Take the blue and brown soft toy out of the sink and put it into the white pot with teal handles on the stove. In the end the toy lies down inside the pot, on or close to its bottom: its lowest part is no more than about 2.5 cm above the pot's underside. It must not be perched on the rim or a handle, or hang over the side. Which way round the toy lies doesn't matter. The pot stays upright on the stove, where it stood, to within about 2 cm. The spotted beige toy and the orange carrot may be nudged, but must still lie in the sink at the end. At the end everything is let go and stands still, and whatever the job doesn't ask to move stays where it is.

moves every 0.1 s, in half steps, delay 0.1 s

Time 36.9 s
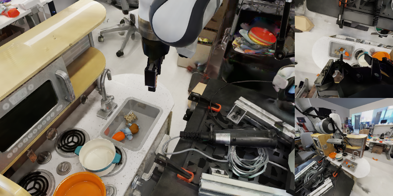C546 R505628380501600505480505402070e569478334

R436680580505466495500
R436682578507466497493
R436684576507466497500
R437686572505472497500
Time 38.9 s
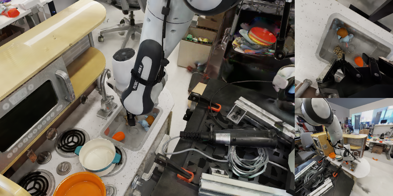C546 R486693401502599510506510401062e536536357

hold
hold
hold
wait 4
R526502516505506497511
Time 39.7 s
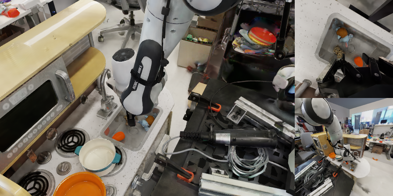C546 R486693401503599510506510401062e536536357

R550504532509514493511
R570516545513520492511
R580526548518526490500
R558546533515522492500
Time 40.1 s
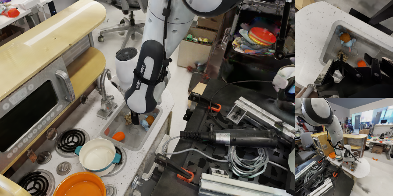C546 R494695407508599513501513401075e536537357

R532556519513516496500
R507560509510512501500
R495546509510510503500
R490542515507508505500
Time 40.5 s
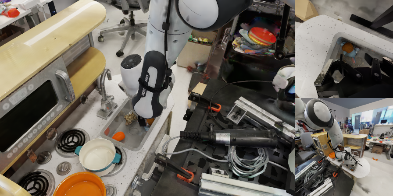C546 R499702407512598515496515401075e535542356

R491536517507506505500
R491532519507506505500
R493530517507506505500
R494528515507506505500
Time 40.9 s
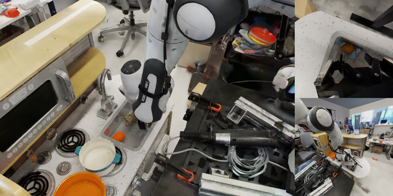C546 R499706408512598516496516401075e535547356

R494526515505506505500
R494526515505506507500
R494526515505506507500
R496520514505506507500
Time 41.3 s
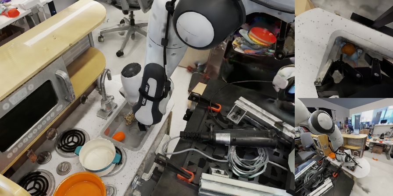C546 R499709409513598516497516401075e535550356

R494514513505506507500
R494510511505506507500
R492506511505506507500
R494504511505506507500
